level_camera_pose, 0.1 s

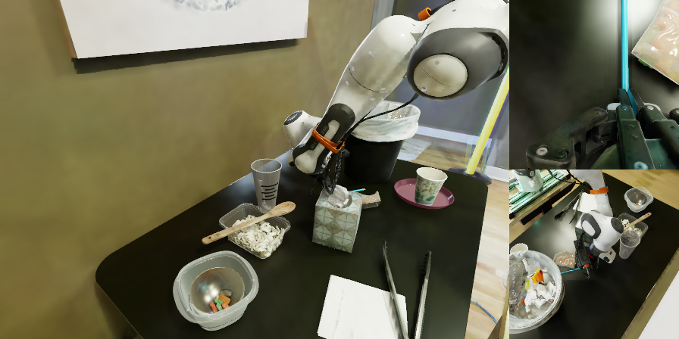R 263 546 847, 46 88 13, 27 0 -96, 6. Camera 562, -1 46 89, 100 3 0
R566636462546588513527500404006

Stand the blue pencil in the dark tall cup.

R564623456540591511527500404000
